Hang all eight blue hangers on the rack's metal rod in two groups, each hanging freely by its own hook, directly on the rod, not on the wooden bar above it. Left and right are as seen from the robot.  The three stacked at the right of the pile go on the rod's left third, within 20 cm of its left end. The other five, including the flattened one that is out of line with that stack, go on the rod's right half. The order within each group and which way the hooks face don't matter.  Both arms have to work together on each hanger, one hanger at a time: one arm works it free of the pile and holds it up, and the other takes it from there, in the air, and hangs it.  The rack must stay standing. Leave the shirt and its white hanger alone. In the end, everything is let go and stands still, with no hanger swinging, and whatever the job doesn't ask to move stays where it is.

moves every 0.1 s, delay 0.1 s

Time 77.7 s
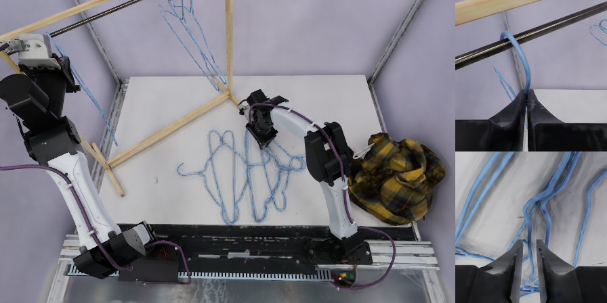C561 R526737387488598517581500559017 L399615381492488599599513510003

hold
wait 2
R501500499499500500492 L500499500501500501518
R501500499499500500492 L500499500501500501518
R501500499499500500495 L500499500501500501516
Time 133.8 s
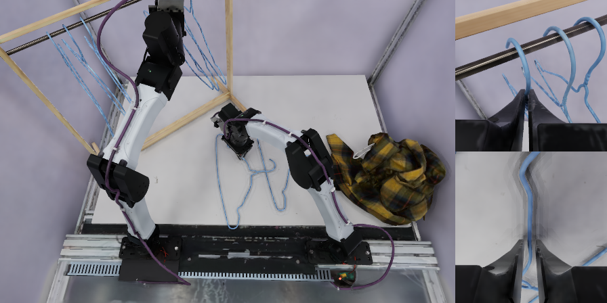C561 R504740378485597517574500567008 L456614426485483597597515517019

hold
hold
hold
hold
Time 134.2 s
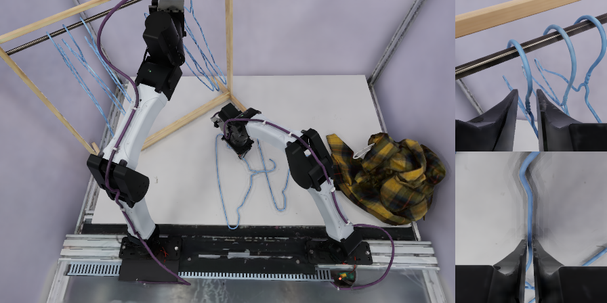C561 R504740378485597517574500567009 L456615426485484598597516517020

R500499501501500500491 L502499493
R500499501501500500491 L502499486
L502500478
L502498469
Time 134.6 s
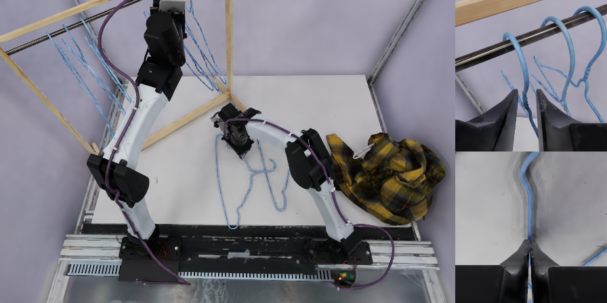C561 R504740378485597517574500567003 L456618426486487598597517516020

L501487460505500500500
L500480455507500501500
R500489500 L502484454506500506500
R500479500 L505491456503501512500
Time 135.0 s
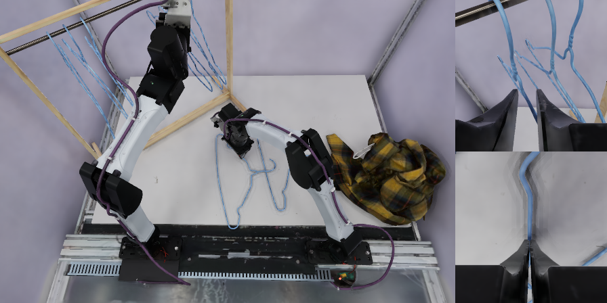C561 R504740378485597517574500567003 L460621416491488599597520512020

R502469501500503502498 L510499458501503519500
R503461501500505504498 L512505460499504524500
R508456501500510508498 L512508461498505527500
R512450502500515511498 L512508462498506528500
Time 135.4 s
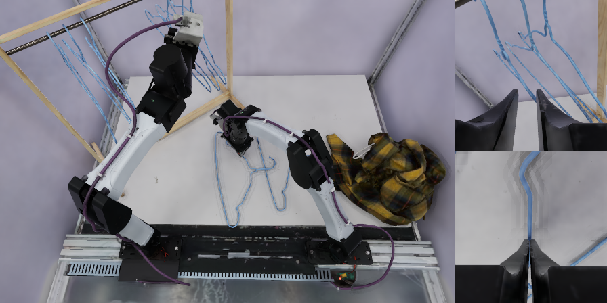C561 R504736379485597517575500566003 L466626405500491600592538503020

R512441504501521515498 L512510463498506528500
R514440506500525517498 L512514463498507529500
R511445504498527517498 L512519465497507530505
R507450503497527516498 L512522466496507530505
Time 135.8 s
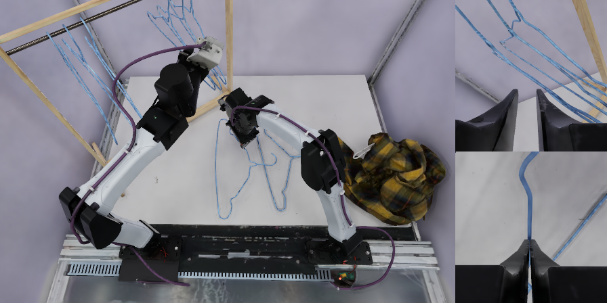C561 R506719382475594525585509552003 L472631394511495599580560494021

R502453503495527516498 L512523468497507530500
R498450505496527516498 L513524468497507530500
R494442508497528518498 L513527469497507531500
R494438510498529518498 L513527470497506530500
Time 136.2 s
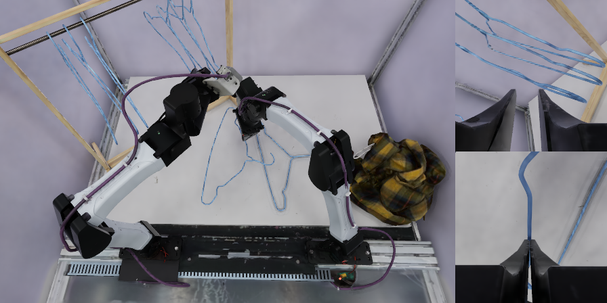C561 R506711384470591528593521531003 L479639385523504597560578482025

R497437510498529518498 L513528471497506530500
R500437509498529518498 L513528471498505530500
R503453506498522514498 L513529472498505529500
R505466501498515510498 L512529473499505529500
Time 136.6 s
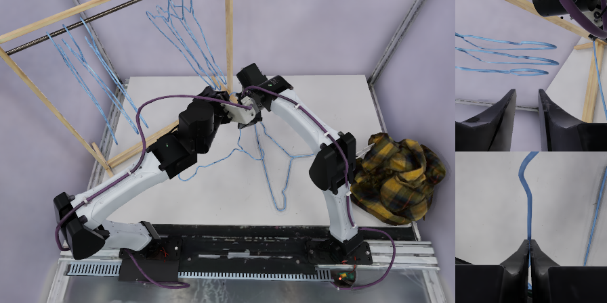C561 R504697388466587535594533509003 L488649376531515594534590474025

R505477498498509507498 L512529475499505528505
R504480498499506506498 L512530476499505528505
R503480499501504505498 L513533478499505528500
R503479500502504505498 L514537480498505529500
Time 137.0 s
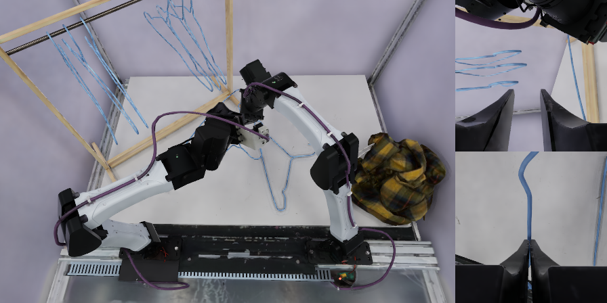C561 R504697388466587535593535502003 L494656368536524590510595470029

R503480500502503504498 L514543483498505531500
R502484500502502503498 L513545483498506532500
R501491501 L510546484498506532500
L508546485499506532500
